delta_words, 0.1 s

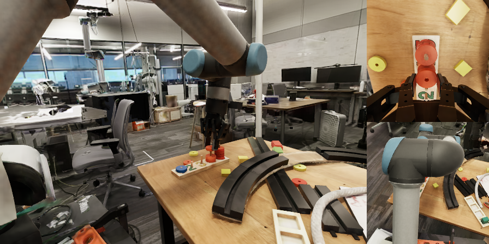R 86 224 640, -17 98 -11, 53 -1 -85, 33. Camera 302, -1 22 98, 100 5 0

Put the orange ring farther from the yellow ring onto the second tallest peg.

R left 1 down 3 tipaway 0 close 16
